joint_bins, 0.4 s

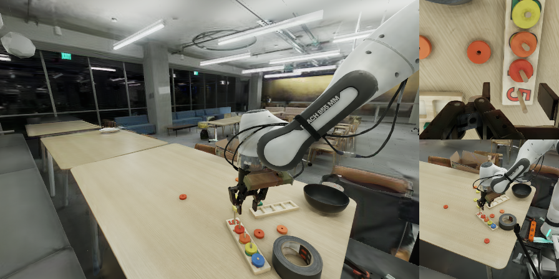R joints 2 -3 11 -141 -2 140 44, 469 108 101, 2 -1 -100, 49 87 0, 52. Camera 201 562 488, 68 -69 -25, -71 -70 -1

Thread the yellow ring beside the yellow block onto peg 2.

112 163 115 175 125 117 101 158
